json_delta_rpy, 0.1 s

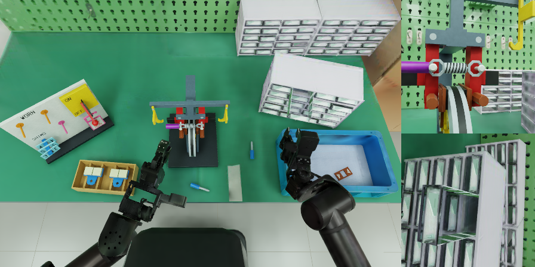R 521 -327 197, 91 -16 -38, -15 -99 4, 25. L 451 103 226, 95 -32 0, 0 0 -100, 34. Camera 138 -19 990, 43 1 -90, 2 -100 0

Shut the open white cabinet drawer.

{"right": {"position": {"x": 9.5, "y": -6.4, "z": 3.2}, "rotation": {"roll": 0.1, "pitch": -0.7, "yaw": -1.3}, "grip": 0.25}, "left": {"position": {"x": -0.2, "y": 0.2, "z": -0.4}, "rotation": {"roll": -0.1, "pitch": -0.1, "yaw": 0.1}}}
